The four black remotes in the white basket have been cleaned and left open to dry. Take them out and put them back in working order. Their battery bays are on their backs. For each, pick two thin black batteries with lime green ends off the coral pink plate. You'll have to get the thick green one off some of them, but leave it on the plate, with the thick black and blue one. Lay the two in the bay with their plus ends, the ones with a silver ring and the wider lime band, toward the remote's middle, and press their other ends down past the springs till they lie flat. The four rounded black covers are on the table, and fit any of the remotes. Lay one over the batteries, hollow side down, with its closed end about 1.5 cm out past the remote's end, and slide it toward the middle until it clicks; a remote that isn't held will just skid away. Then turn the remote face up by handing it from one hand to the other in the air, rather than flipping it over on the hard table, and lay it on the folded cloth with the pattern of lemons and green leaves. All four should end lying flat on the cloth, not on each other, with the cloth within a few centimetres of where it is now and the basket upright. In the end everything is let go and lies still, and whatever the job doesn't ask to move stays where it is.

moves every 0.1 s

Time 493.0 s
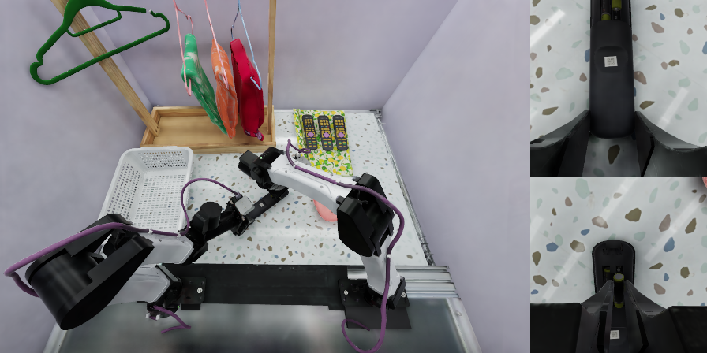C562 R512666326542584535562501421009 L483674306571546553560500420046

R497499502
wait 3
R500504499
R501508499499500499491
R502511499498500498491
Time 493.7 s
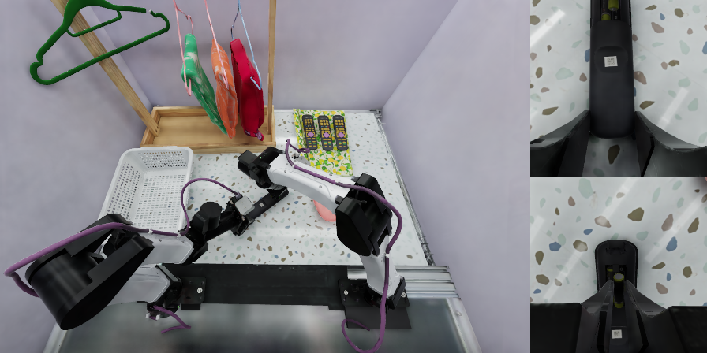C562 R511666326543584535562501421009 L483674306571546553560500420046

R502514498498500498491
R502513498498500498491
R501510499
R497507497498500500491
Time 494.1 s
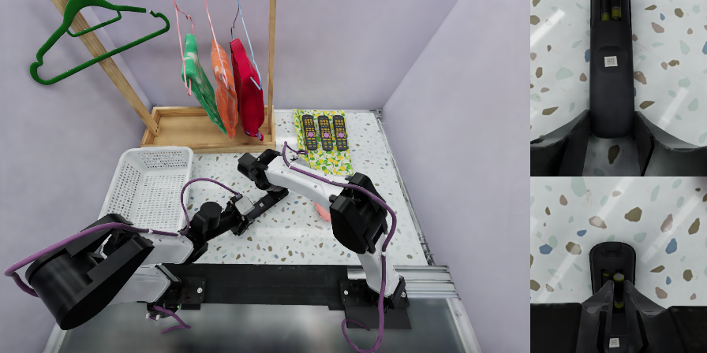C562 R512669326544583533562498421009 L483674306571546553560500420046

R493506494498500502491
R489506492497499503491
R486505489497499505491
R488505491497500504491
